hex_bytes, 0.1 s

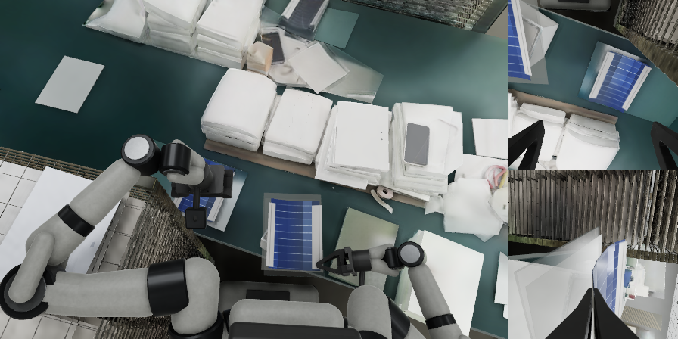R 180 1035 145, -93 36 -4, -36 -93 2, 1. L -117 823 286, 5 100 1, -100 4 3, 89. Camera 1212, 0 92 39, 100 0 0

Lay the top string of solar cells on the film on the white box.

8147C681A7F48287ECFE880080080080080080002D
